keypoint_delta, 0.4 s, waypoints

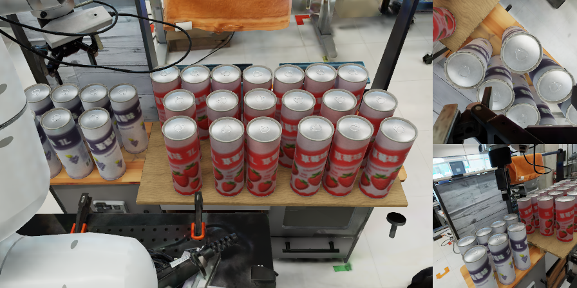R -349 560 728, -1 100 -1, -74 -1 -68, 88. Camera 908, -3 75 67, 100 4 0

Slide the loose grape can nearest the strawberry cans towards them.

R504654486502498500501500501
